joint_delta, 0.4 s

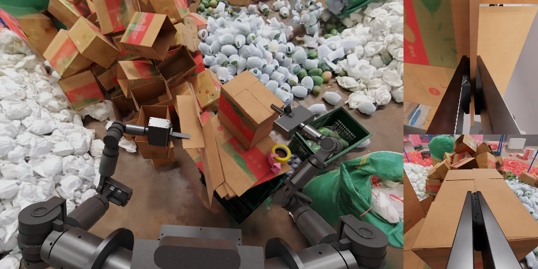R joints 137 -86 -56 -101 30 94 -45, 655 -314 1113, 77 58 -27, 60 -80 0, 0. L joints 44 84 -76 -98 -70 80 -64, 470 83 1107, -1 -98 -17, 5 -17 98, 3. Camera -32 -8 2031, 49 2 -87, 6 -100 1

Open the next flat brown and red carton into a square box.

L492498498503495502499497
